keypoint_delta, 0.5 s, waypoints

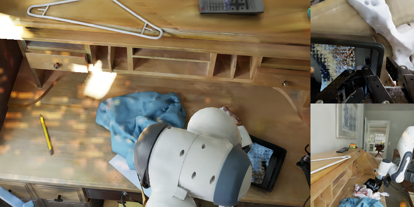R 235 1305 638, 24 95 18, -89 14 43, 27. Camera 1352, 0 83 56, 100 0 0

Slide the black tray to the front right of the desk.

R504506505497502502505500498
